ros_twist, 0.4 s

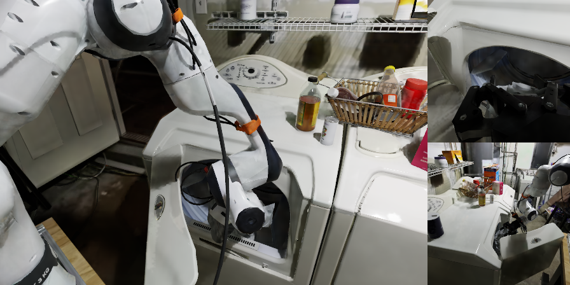R 581 -15 -125, 61 68 -40, 75 -67 1, 81. Camera 38 -449 452, 63 57 -52, 65 -76 -3

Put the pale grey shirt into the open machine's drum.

twist: {linear: {x: 0.088, y: 0.039, z: -0.058}, angular: {x: 0.15, y: -0.16, z: -0.16}}
gripper: {position: 0.042}
